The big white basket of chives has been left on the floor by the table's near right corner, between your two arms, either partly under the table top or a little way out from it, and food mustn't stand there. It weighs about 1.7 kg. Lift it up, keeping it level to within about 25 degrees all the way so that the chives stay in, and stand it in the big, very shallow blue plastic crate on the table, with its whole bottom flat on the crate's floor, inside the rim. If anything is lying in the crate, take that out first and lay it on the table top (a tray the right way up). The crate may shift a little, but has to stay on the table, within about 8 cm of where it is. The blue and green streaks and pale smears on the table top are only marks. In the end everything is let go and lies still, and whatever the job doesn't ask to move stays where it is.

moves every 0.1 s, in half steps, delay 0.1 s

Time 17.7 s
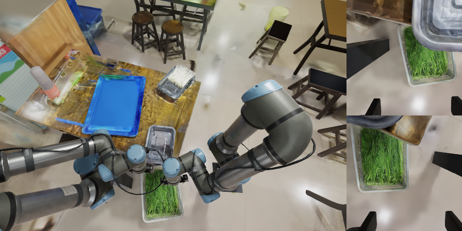C562 R506763277509599493599492512087 L455754290492600494600508496087

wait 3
R499502498
R494508490503500497500
R487518480505500495500
R479530470508500494500
R473542460510500494500
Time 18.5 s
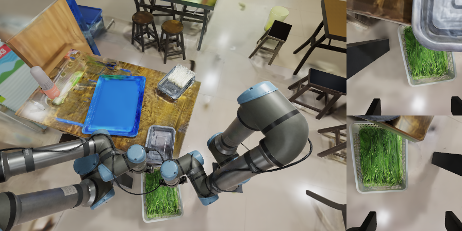C562 R504765275511599495599490512087 L455754290492600494600508496087

R470554449514500493500
R468568440516500494500
R470584432518500494500
R476598425520500495500
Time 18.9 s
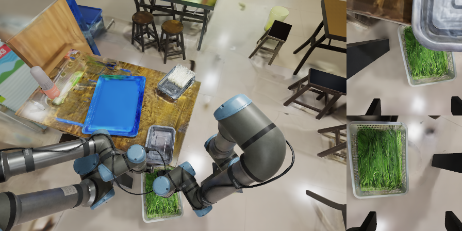C562 R499775265515599504598485511087 L455754290492600494600508496087

R483614421522500495500
R492626419524500496500
R501640424525500498500
R513652427527498501500
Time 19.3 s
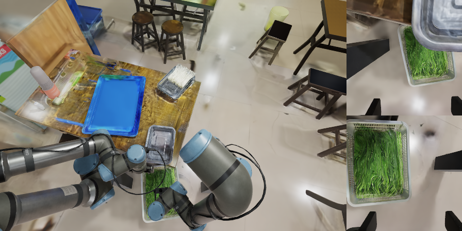C562 R496796251517597517598481508087 L455754290492600494600508496087

R527662437528498503500
R538668448528496505500
R547670463527496509500
R553670479524496510500
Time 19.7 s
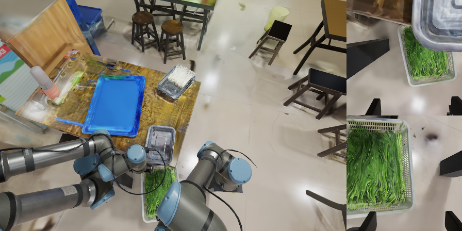C562 R501825240515593534598482507087 L455754290492600494600508496087

R557664494524496512500
R560658509522496512500
R558648523521494514500
R555636535519494513500
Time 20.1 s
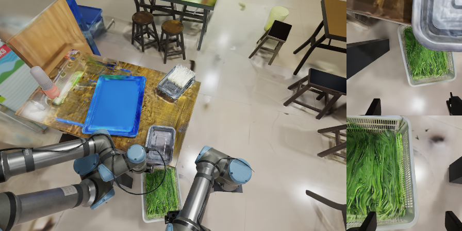C562 R511855239507588547599488507087 L455754290492600494600508496087

R548620544517494515500
R542604546513494512500
R533586546512496511500
R526568542508496508500
